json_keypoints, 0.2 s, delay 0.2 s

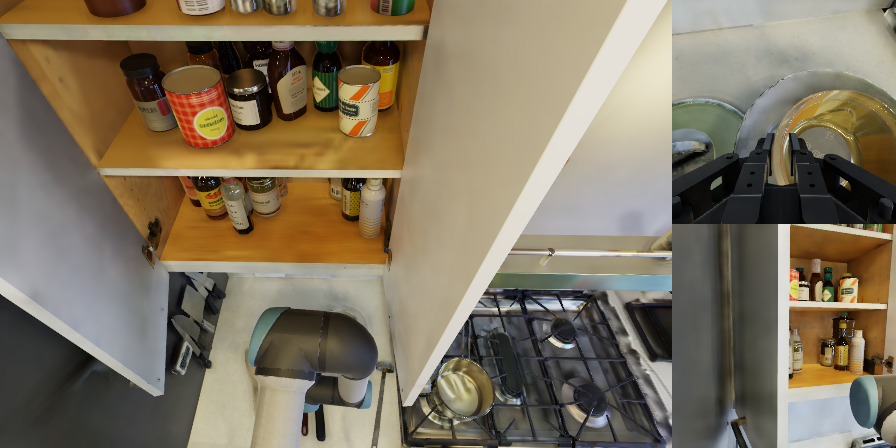R 659 -62 74, 57 -23 -79, -38 -92 0, 13. Camera 143 -26 1305, 62 -10 -78, -16 -99 -1
{"arm": {"points": [590.1, -33.4, 168.7, 664.9, -46.1, 74.2, 652.2, -77.1, 74.2]}}

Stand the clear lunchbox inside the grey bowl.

{"arm": {"points": [591.2, -33.1, 171.9, 663.6, -52.1, 77.5, 656.0, -70.6, 77.5]}}
